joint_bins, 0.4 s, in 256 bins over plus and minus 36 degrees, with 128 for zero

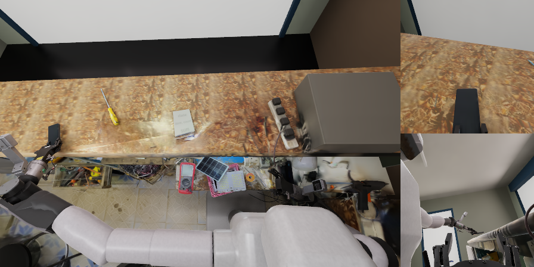R joints -27 41 -25 -110 68 -34 68, 206 -50 330, 19 76 63, 97 -7 -22, 70. L joints 45 92 -52 -26 -61 25 -50, 350 881 387, 79 30 -53, 34 -94 -1, 35. Camera 133 197 1074, 35 6 -94, 2 -100 -6

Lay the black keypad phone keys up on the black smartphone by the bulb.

128 128 128 128 128 128 128 253 129 129 130 129 127 126 127 0
